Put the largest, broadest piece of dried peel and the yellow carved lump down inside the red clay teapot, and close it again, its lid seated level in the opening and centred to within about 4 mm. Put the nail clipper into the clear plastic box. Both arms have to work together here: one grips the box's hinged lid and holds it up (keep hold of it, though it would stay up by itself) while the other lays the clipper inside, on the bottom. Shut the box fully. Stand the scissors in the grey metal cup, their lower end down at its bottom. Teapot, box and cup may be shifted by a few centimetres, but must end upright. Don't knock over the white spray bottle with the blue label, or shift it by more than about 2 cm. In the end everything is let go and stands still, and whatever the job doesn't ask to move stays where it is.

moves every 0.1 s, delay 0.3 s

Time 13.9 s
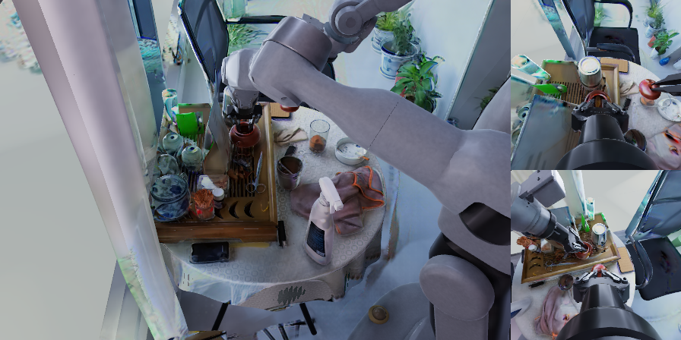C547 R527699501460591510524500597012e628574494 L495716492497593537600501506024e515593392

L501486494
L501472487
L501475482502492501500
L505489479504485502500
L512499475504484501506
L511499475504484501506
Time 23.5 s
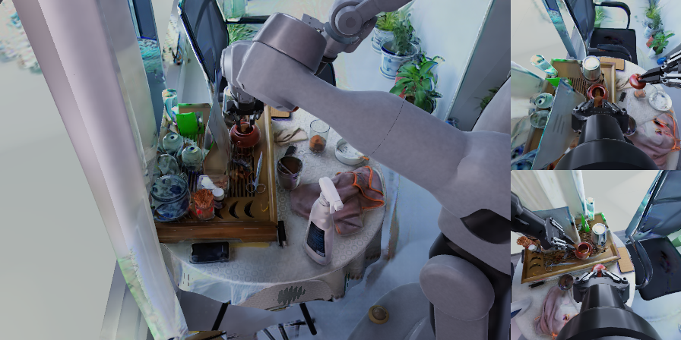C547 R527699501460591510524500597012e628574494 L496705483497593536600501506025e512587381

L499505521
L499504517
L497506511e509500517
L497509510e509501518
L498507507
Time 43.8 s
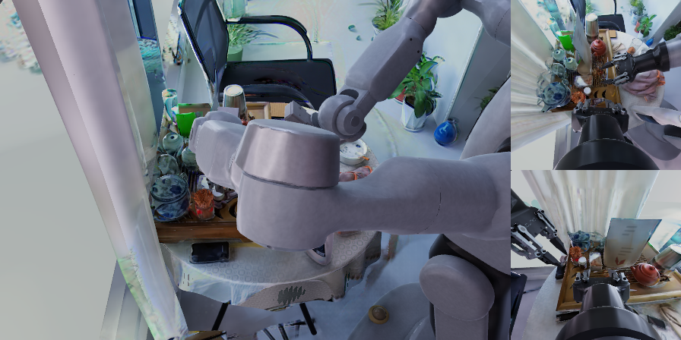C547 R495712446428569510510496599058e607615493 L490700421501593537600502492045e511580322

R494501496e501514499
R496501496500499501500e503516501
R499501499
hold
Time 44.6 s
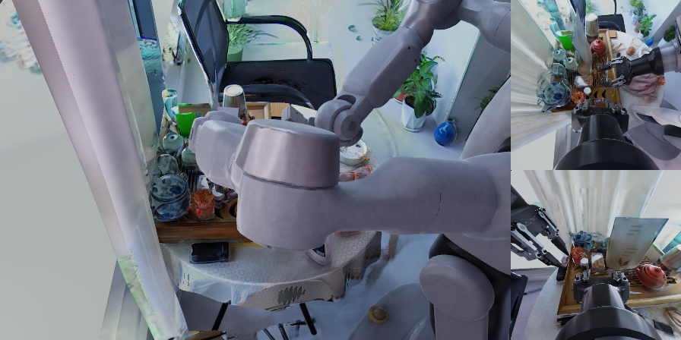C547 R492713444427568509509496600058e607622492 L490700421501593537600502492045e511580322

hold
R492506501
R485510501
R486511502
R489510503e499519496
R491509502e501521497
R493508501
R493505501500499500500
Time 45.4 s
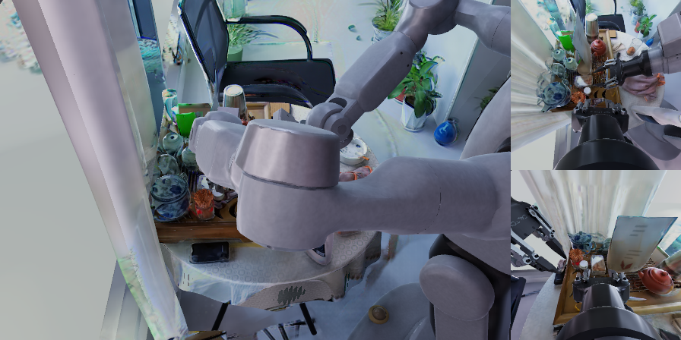C547 R486716445427568509508495600058e605625490 L490700421501593537600502492045e511580322

R495503499
R497503501e502513499
R497504499e503516498
R496505501
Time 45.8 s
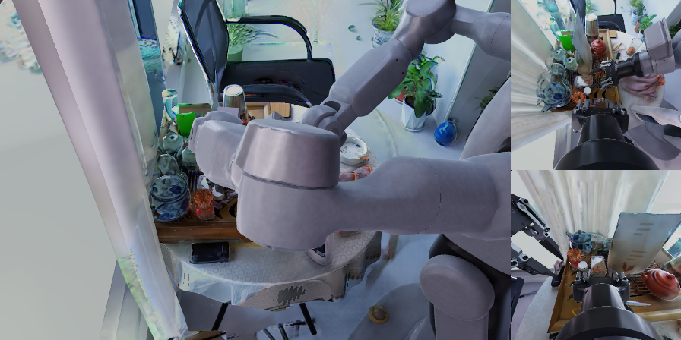C547 R484718445427568508508496600058e605630489 L490700421501593537600502492045e511580322

R495504502
R496503500
R499502499e501508499
Re502508499
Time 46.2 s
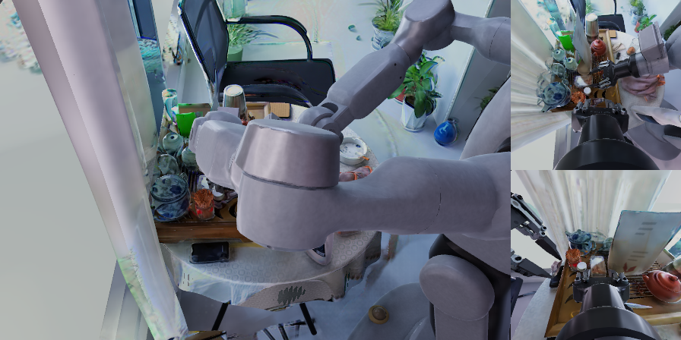C547 R482719445427568508508496600058e605633489 L490700421501593537600502492045e511580322

hold
hold
R500500501500501500495
R500500501500501500495
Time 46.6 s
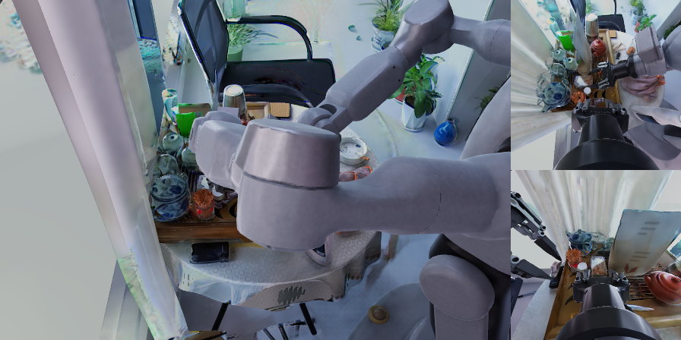C547 R482720445427568508507496600058e605635488 L490700421501593537600502492045e511580322

R500500499500500500493
R500500499500500500493
R500500499500500500493
R500500499500500500493
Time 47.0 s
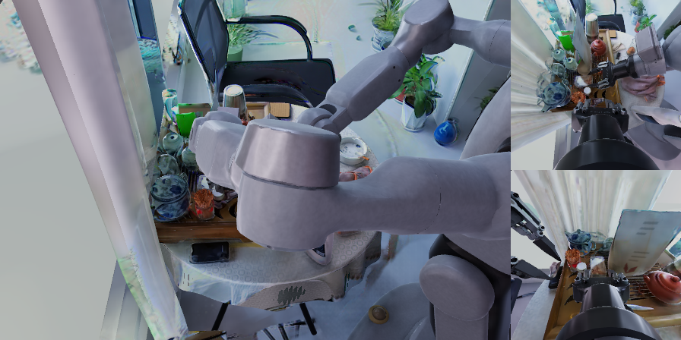C547 R482720445427568509508496600053e606635488 L490700421501593537600502492045e511580322

R500500499500500500493
R500500499500500500495
R500500500500500500495
R500500500500500500506
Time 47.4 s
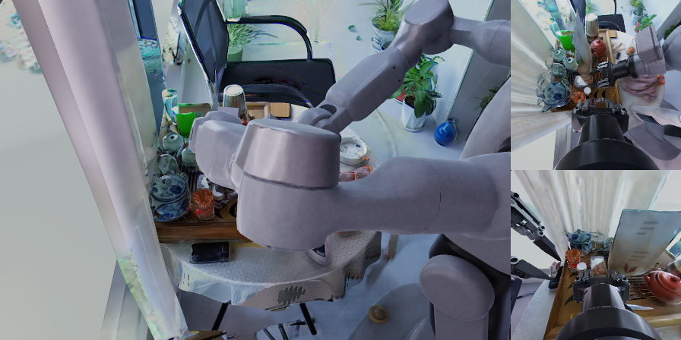C547 R482720445427568509508496600048e606635488 L490700421501593537600502492045e511580322

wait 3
R500498500493500500500
R500497500485500500500
R501496507482501500500 Le503487511
R501496508483501500500e523514511 Le504483514
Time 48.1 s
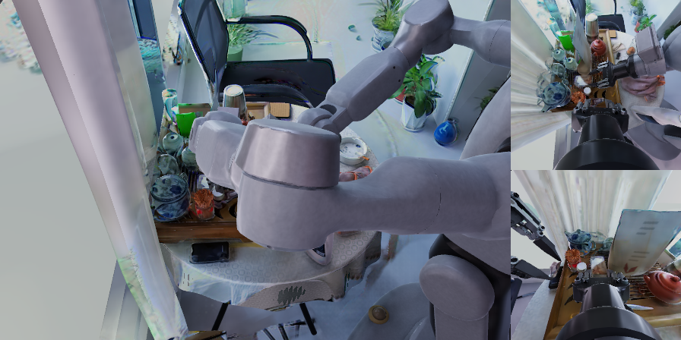C547 R482719444427568505507500600048e607636489 L490700421501593537600502492045e511580322

R501496508483501500500e522516508 L498500499
R501497506482501500500
R501497508482501500500
R502497509483502500500 Le504484514
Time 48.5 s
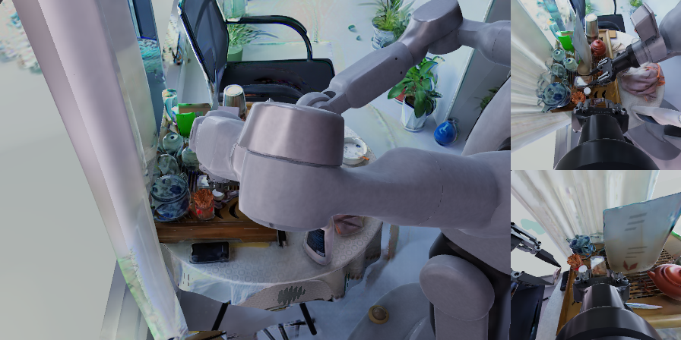C547 R482718444427567487507526596048e614639493 L490700421502593537600502491045e512577325

R502498509483502500500 Le505482517
R502498507482501500500 L498499499
R502499510483501499500e512515499
R502500511483501499500e510515498
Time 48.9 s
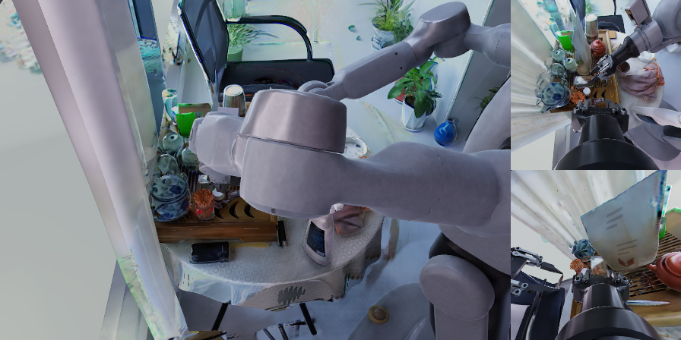C547 R483716445427561470507551586048e620643495 L490700421502593537600502491045e512575327

R501499509482502500500 Le504489511
R502501510483502500500 Le504488512
R502501510484501500500 L495499514
R501501510485501499500 L490498528
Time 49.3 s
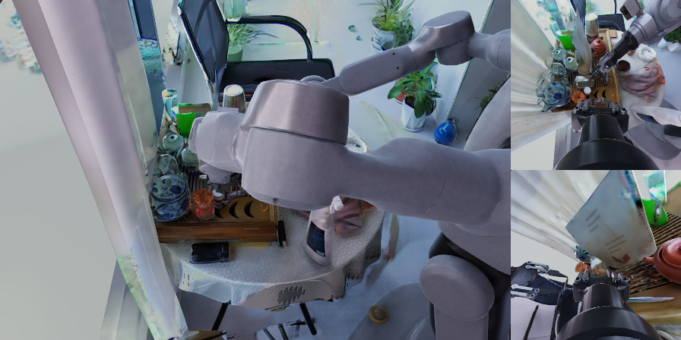C547 R484715446427551455507572569048e624649494 L490700421502593537600501492045e513573330

R500501508489501499500 L490497526
R499500506490501500500 L488499522
R500500505490501500500 L489502520500499500500
R500501505491501500500e494498498 L489501519
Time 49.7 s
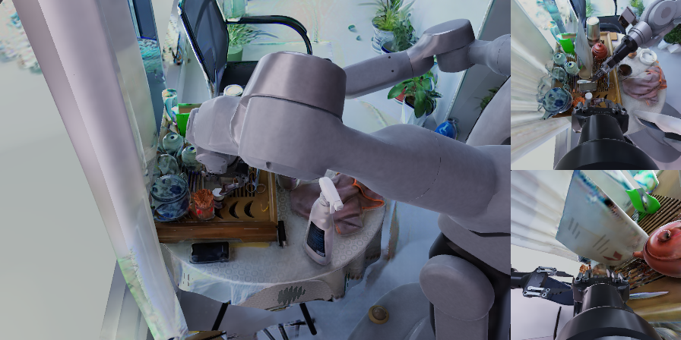C547 R485714448427541445508585553048e625652493 L487700429501593537600502491045e512572337

R500501504493501500500e493495500 L491500515
R500502505495500500500 L492501511
R500501504494500500500 L492502509
R500502504495501499500 L493503507
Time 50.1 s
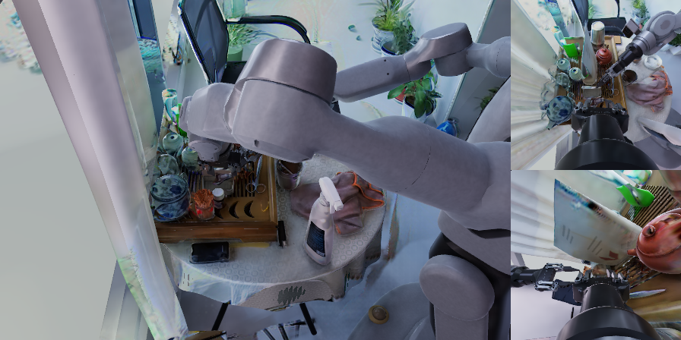C547 R485714449427533441508591541048e623654491 L483700435501593537600502492045e510573344

R500502503496501500500 L495502506e502496514
R500501503496500500500e493494499 L496502506e503496514
R500501503496500500500e492493500 L496502504
R500501504498500500500 L495502504
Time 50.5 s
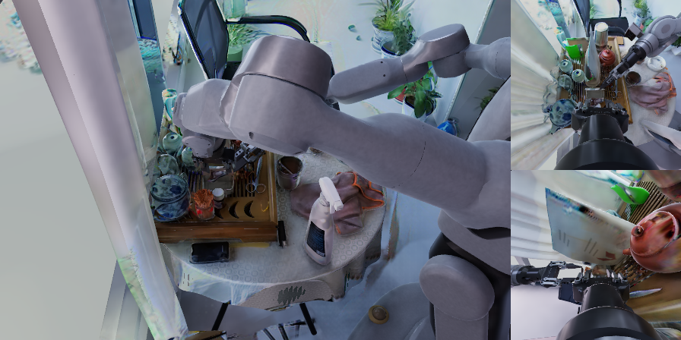C547 R485714449426528439508594534048e622654491 L480701438501593537600501493045e510574348

R500501503497500499500 L496502505
L498501505
L500500504
Re497496501 L501500503
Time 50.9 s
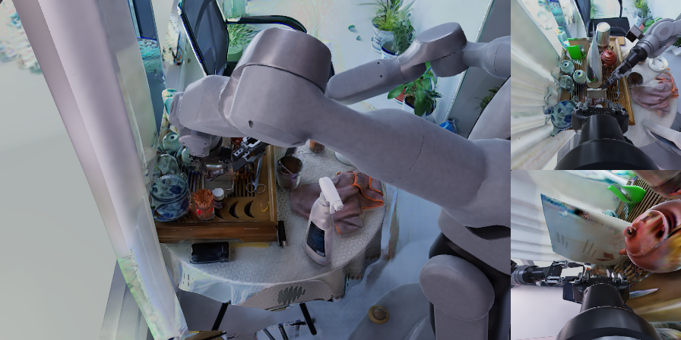C547 R485714450427525437508595529048e620653490 L478702439501593536600502493045e510574350

Re498496501 L501500502
L502500502
L501500502
hold
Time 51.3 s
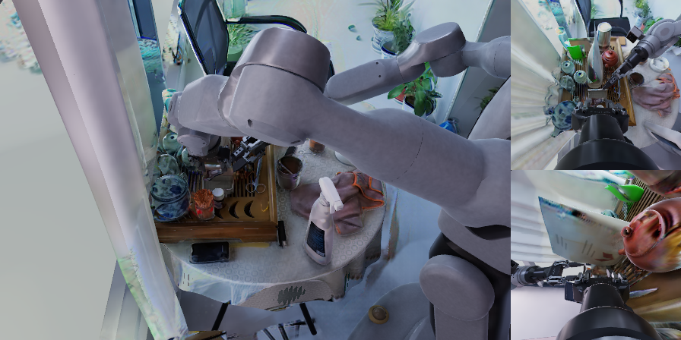C547 R485714450427525437508596528048e619652490 L478702439501593536600502493045e510574351

hold
hold
hold
hold
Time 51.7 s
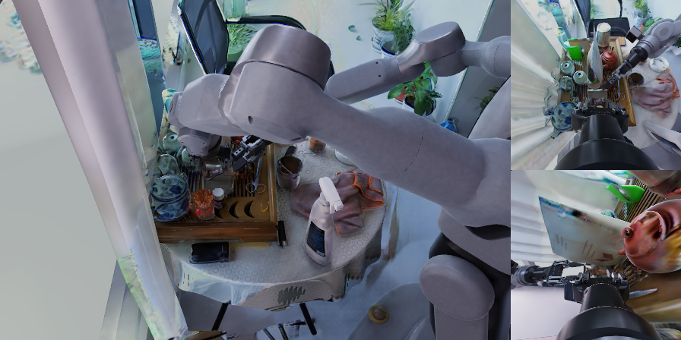C547 R485714450427525437508596528048e619652490 L478702440501593537600502492045e510574351

hold
L501510506
L501520511
L502526512
L499522511
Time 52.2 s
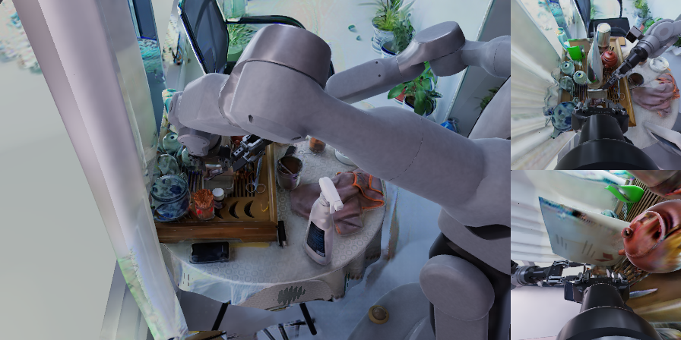C547 R485714450427525437508596528048e619652490 L478703441501593537600502492045e509575353

L499514508
L499511507e496512503
L499511507e495512503
L499510503
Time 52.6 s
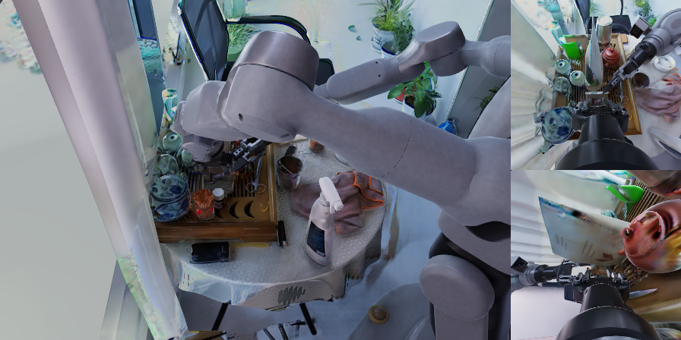C547 R485714450427525437508596528048e619652490 L479712444501593536600501492045e508581358

L498508502
L499508504
L500508502
L500505502
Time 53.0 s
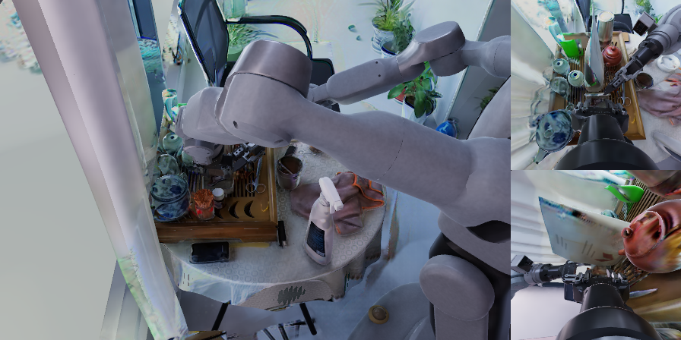C547 R485714450427525437508596528048e619652490 L479716447501593537600502492045e506584360

L500505502
L500507501
L499508500
L499505500
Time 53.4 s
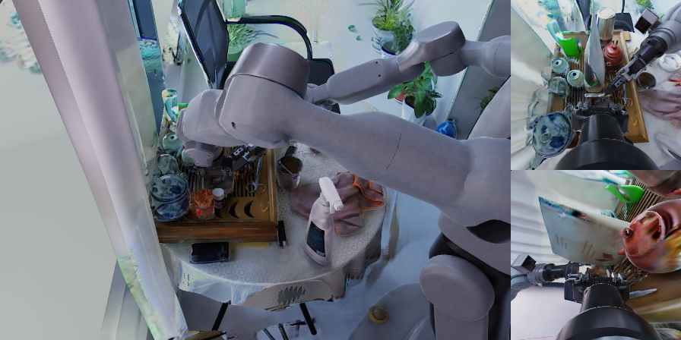C547 R485714450427525437508596528048e619652490 L479718447501593537600502492045e506586361

L500502501501500500514
L500500501501500500508
hold
L500502498
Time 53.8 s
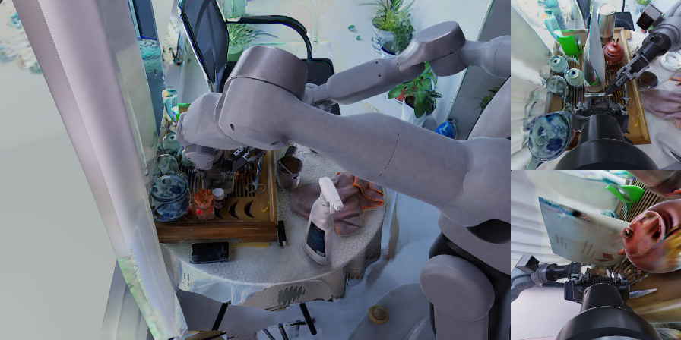C547 R485714450427525437508596528048e619652490 L479720448501593537600502492047e506587362

L500501499
L501501499
hold
hold
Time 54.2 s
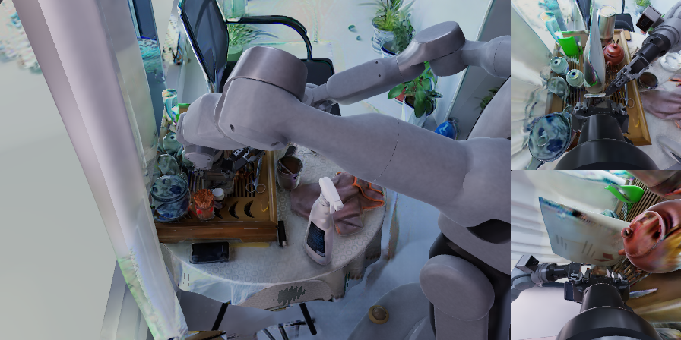C547 R485714450427525437508596528048e619652490 L479720447501593538600502492053e506586360

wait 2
L499488496
L500476493
L500469488
L504471481
Re496493501 L504475479
R500500498508500500500e499484508 L510485480505501499495e502495460
R500501496517500500500 L515493480510502499495e499506449
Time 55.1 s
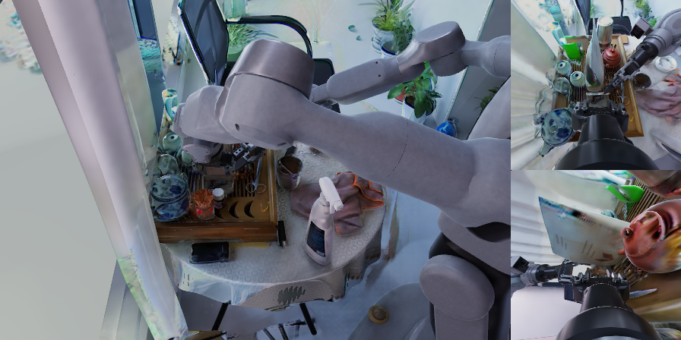C547 R485714450427525437508596528048e619651491 L478709443501593538600502492053e507581353

R502500494519499500500 L520499479512502497490
R503499490518498500500 L522499482512502498491
R503499490518498500500 L520501480511501498490
R503499489517499500500 L522501480511502498492
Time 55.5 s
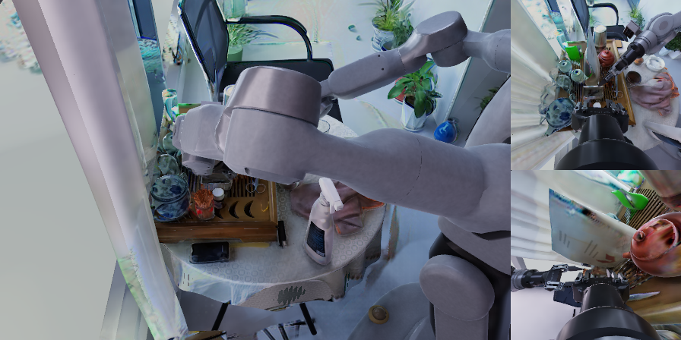C547 R484715451426537444509588546048e620645494 L483704435503587549599502490047e508580336

R503499490516499500500 L518500482510502498490
R504499490513498500500 L516500485508501498492e508519463
R503499491510498500500 L512499488507501499495e508518468
R502498493505499500500e501499501 L508499495504500499500
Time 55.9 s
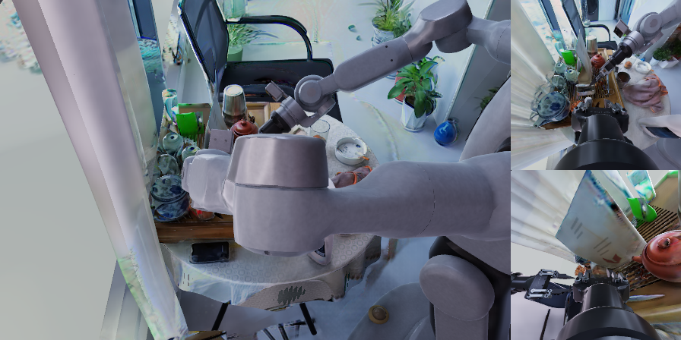C547 R484716449426551456509572569048e620638497 L490705427506579562599502488035e510585319

R502499493508499500500e500499500 L503499499
R502500492514500500500 L500498501
R502500490517499500500
R501499487517498500500
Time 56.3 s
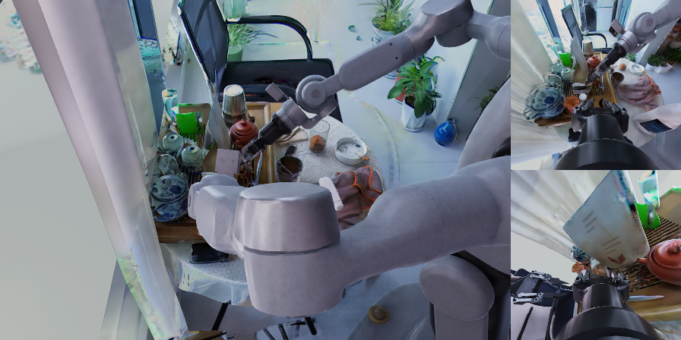C547 R485716449427557464509561579048e619635497 L493705423507575566599502488031e512590310

R501500488517498500500
R501500488517498500500e488497494
R501501489517499500500e488501493
R501502489516499500500
